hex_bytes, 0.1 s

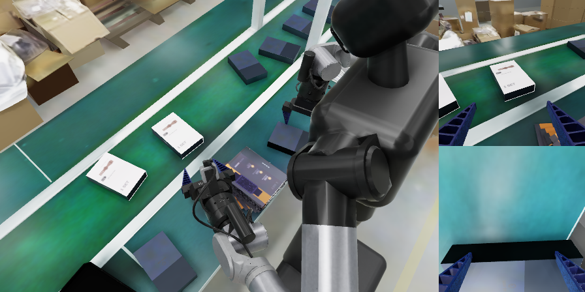R 307 944 733, -5 99 -12, 89 -1 -46, 103. L -59 805 482, -37 20 91, 92 0 38, 89. Camera 977, 0 82 57, 100 0 0

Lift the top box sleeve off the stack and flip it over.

7DE7EB7D78147F87F20007E88037E67D17EE8156A9
